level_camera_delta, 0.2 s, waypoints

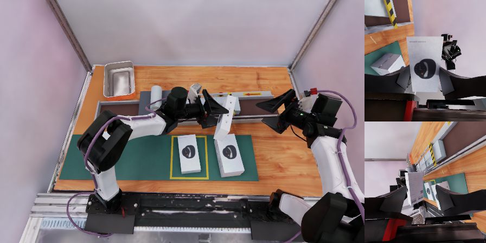R 288 640 412, -50 43 75, 45 87 -20, 85. L 139 665 412, 96 18 21, 18 -98 1, 79. Camera 855, -2 86 51, 100 2 0

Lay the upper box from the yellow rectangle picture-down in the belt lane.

R480477514511502514501 L503484499500508483488
